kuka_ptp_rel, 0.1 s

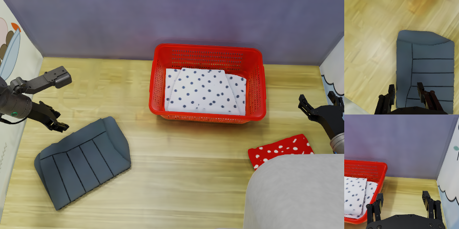R joints -22 9 4 -120 9 24 7, 462 -231 218, 95 14 -27, 14 -99 -2, 72. L joints -27 66 24 -72 -5 30 -79, 425 456 150, 18 -33 -93, -78 -62 7, 43. Camera 28 147 980, 45 0 -89, 0 -100 0

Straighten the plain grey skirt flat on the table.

L: PTP_REL {A1 -5.92, A2 0.95, A3 8.34, A4 2.27, A5 -2.86, A6 -1.77, A7 0.20}
L: GRIP(41.8)
